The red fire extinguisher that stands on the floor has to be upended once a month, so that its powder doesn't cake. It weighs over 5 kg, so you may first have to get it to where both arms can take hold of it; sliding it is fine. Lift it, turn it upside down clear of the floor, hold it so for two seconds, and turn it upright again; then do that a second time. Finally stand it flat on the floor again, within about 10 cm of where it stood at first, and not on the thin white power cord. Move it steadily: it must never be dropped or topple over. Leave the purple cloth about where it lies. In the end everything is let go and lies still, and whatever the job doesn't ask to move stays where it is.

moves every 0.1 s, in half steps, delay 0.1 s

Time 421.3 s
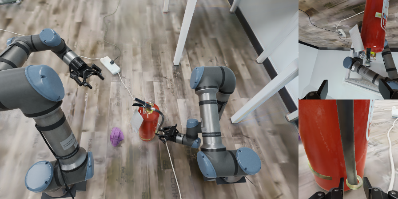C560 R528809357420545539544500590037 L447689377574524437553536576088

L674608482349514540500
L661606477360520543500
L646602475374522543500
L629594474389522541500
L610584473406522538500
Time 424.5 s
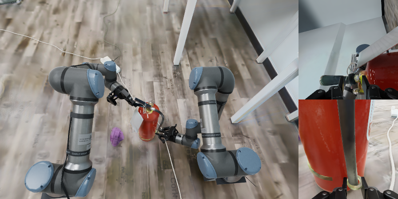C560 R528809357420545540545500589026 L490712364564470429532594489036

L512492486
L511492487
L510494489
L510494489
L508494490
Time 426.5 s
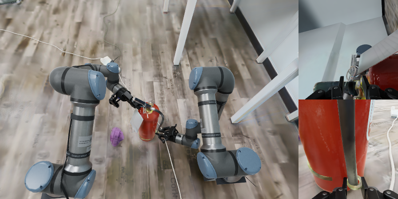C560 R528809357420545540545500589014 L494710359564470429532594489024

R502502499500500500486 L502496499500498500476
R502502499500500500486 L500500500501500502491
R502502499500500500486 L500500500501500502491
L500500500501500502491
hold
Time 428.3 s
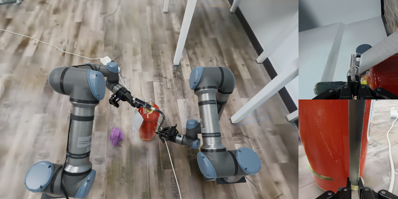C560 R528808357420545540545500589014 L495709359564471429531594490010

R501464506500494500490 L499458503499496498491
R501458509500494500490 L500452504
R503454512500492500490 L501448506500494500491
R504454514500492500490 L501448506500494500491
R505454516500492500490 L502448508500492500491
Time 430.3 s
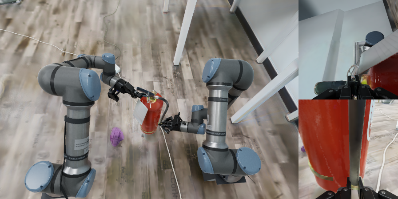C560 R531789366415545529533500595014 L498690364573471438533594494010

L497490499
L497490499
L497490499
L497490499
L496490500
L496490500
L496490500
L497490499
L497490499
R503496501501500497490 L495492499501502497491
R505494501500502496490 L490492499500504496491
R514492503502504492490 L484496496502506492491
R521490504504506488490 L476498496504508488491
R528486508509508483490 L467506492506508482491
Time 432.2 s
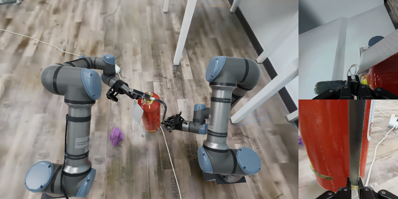C560 R537786368423553536537490592014 L492692363566466432545590498010

R540478516512506477490 L462518483513506478491
R541476517514506477490 L461520482514506477491
R542476519514504477490 L463522481514506477491
R539476518514504477490 L463524481513506478491
R538474521514504477490 L464526480514504477491
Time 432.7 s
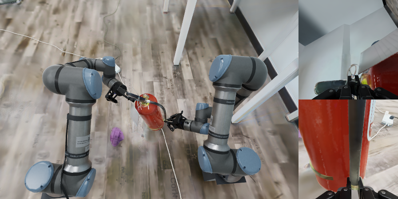C560 R543783371431559542537479590014 L487696360559464428554584504010

R538474521516502476490 L466526478514502477491
R537472522516502476490 L468528477514502477491
R538472524516500476490 L469530476514502477491
R537470522516500476490 L469530476514502477491
R535470523517500478490 L471532475514500477491
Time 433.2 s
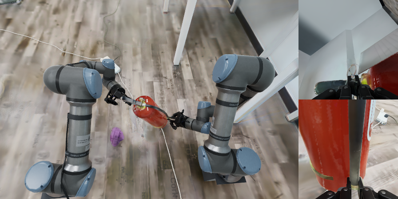C560 R549779374439563548535468588014 L482700357555464424564576510010

R535468523517498478490 L474532476514500477491
R534466526517498478490 L476534475514498477491
R534466526517498478490 L476534475514498477491
R533466527517496478490 L477536474514498477491
R527472521513498483490 L481528481510498482491
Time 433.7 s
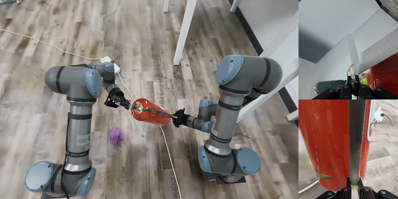C560 R554775377445565552530457585014 L479706353551464422572568516010

R524470521513498483490 L483528480510498482491
R524470521512496481490 L486530480510498482491
R525466522514496480490 L485532479512496481491
R526464524515496479490 L485536479513496478491
R526462524515494479490 L484538477513496478491
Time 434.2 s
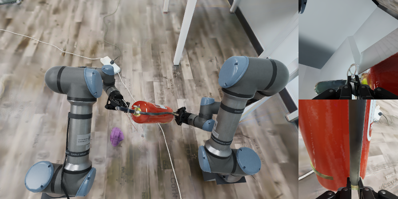C560 R557771380451567556524449582014 L477711350549465420578559522010

R521468520513496483490 L487530482510496482491
R521466520513496483490 L489532481510496482491
R520464521512496481490 L491532482510496482491
R521462523514496480490 L490536480512496481491
R521458523514494477490 L492538479511496479491
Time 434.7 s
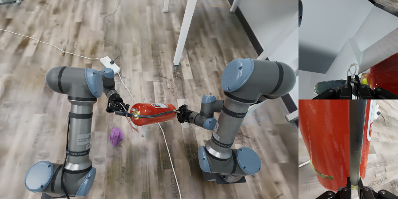C560 R560766382456568559517442580014 L476716348548465419582550527010

R522456524514494477490 L492542479513496478491
R518462522513494483490 L494534483509496483491
R517462520513494483490 L496534481510496482491
R517460520513494483490 L497536483510496482491
R518456522514494480490 L499538482509496480491
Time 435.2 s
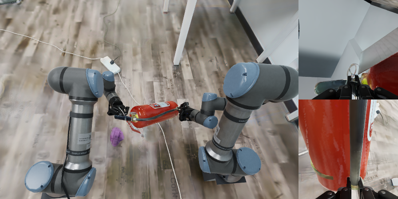C560 R563761385460568562508436576014 L475721345546466418586540532010

R516454523514494477490 L500540481511496479491
R516452523514494477490 L500542481510494478491
R514458520512496481490 L500536484509496483491
R511456519513496483490 L502536485509496480491
R511456519512496481490 L503536486510496482491
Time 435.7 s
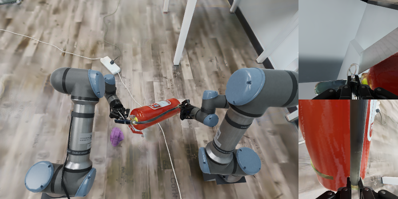C560 R566755387466568565499431572014 L475727343545466418589529537010

R511452519514494480490 L505540485511496479491
R511450519515494479490 L505542485511496479491
R511448519515494479490 L506544487513496478491
R509454518515494482490 L504536488510496482491
R508452516512494481490 L507536489509496480491
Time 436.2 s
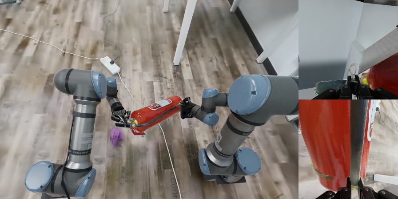C560 R568749389471567568490427568014 L476734341544466417590517540010

R506452517514494480490 L508536490509496480491
R506448517514494480490 L511540491511496479491
R506446517515494479490 L513542490511496479491
R506444517515494479490 L514542492511496479491
R504450514512496481490 L512536493510496482491
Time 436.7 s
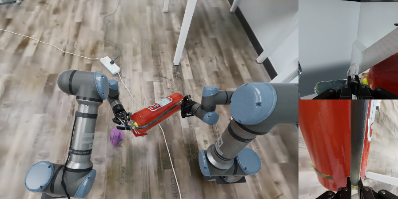C560 R569743391476566571481425563014 L477739340542467416590505543010

R504450514512496481490 L513536494510496482491
R503448512514496480490 L515536493510496482491
R501446513514496480490 L517538494511496479491
R500444512515496479490 L519540496511496479491
R500442512515494479490 L519542496513496478491
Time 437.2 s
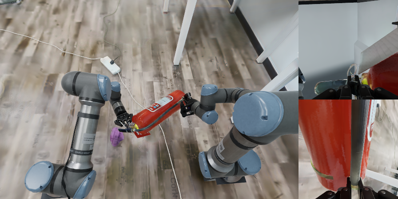C560 R569736392481564574472424558014 L479745339541468415589494545010

R499448510515496482490 L517536497510496482491
R496448509515496482490 L518536499510496482491
R496446509515496482490 L521536499512496481491
R495444508516496481490 L523536500512496481491
R495442508516494481490 L524538502514496480491
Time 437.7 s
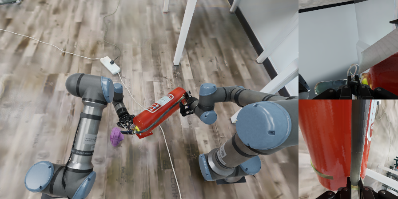C560 R570730393486561578463424553014 L482751339540469414587482546010

R494440506516494481490 L526538501514496480491
R494448506515496482490 L522534501512498481491
R491448505515496482490 L523532503512498481491
R490446503515496482490 L525532503512496481491
R489444504516494481490 L526534505512496481491
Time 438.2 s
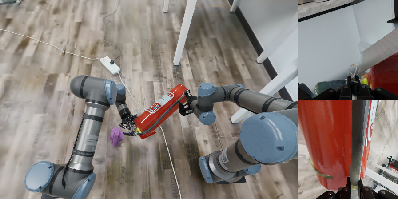C560 R569723393490557582454424547014 L485756339538471412584471546010

R488442503516494481490 L529534506514496480491
R488440503516494481490 L529536506514496480491
R489448502516496483490 L526530505513496483491
R487448501516494483490 L527528507513496483491
R486448499517494485490 L530528507514496485491
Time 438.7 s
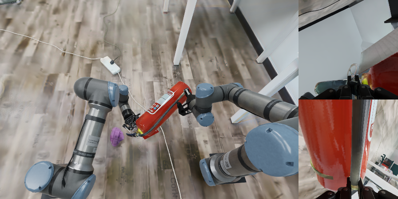C560 R568716393493552585446426540014 L489761340537473411579459545010

R484444500518494484490 L531530509515494482491
R483442499518494484490 L534530510515494482491
R482442497519494481490 L535530512515494482491
R483450499517494485490 L531526509512494486491
R482450497517494485490 L532524511514494485491
